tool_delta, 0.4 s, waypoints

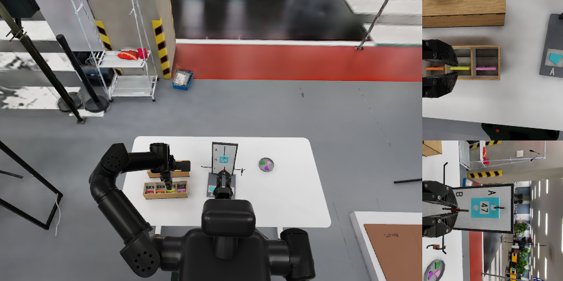R 68 1079 547, 7 17 98, 100 0 -7, 10. L -222 1215 527, 1 99 -12, 5 -12 -99, 12. Camera 1324, 0 82 57, 100 0 0

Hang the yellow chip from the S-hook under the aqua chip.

R512493503500500501490 L500500500500500500499
